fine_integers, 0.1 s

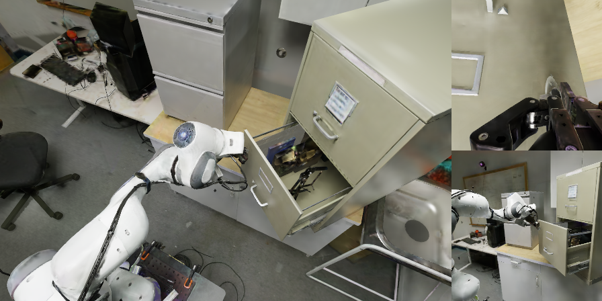R 582 -157 363, 59 -26 -77, 44 90 3, 0. Camera 97 -348 1117, 50 28 -82, 49 -87 0
58209,-15706,36306,5612,23837,-1612,0

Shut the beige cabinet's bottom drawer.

65523,-21427,36046,5669,23127,-2445,0
